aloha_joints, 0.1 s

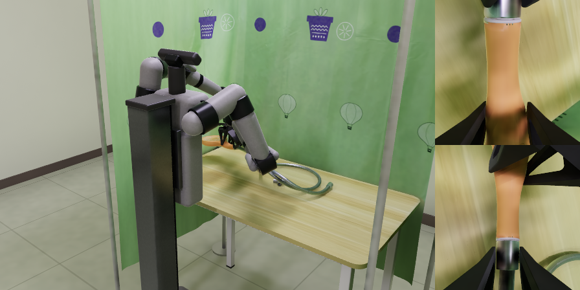R joints -18 21 -51 -133 -50 76 -73, 414 57 143, 27 43 -86, 95 -24 18, 23. L joints -80 19 -98 -49 28 -7 -84, 445 146 122, -46 -6 -89, -84 37 40, 37. Camera -1067 -1057 823, 72 60 -34, 64 -77 0
[-1.393, 0.329, -1.702, -0.859, 0.490, -0.122, -1.468, 0.42, -0.306, 0.373, -0.888, -2.317, -0.875, 1.327, -1.277, 0.26]

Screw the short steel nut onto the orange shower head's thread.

[-1.393, 0.329, -1.702, -0.859, 0.490, -0.122, -1.469, 0.00, -0.338, 0.341, -0.859, -2.280, -0.835, 1.383, -1.340, 0.00]
